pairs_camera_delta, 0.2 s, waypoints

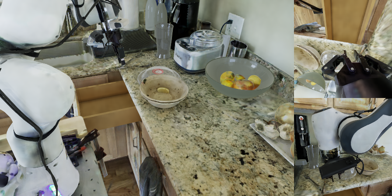R -126 -183 1139, 24 84 48, -38 -38 85, 35. Camera 611, 0 -80 -60

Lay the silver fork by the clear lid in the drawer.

position x=+42 y=-28 z=+52 rotation rx=+6.8 ry=+2.4 rz=+14.9 grip=-1
